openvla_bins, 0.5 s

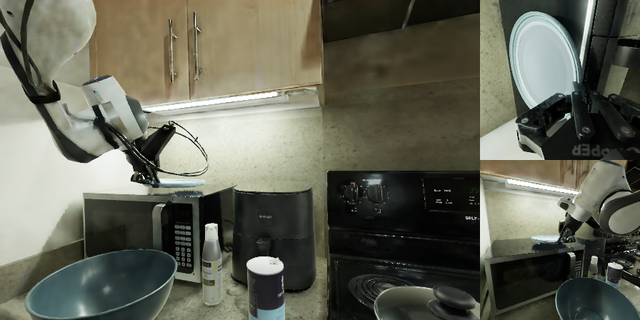R -272 74 749, 16 75 64, -20 66 -72, 10. Camera 391, -2 -100 -1

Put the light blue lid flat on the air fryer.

128 127 128 128 128 127 0
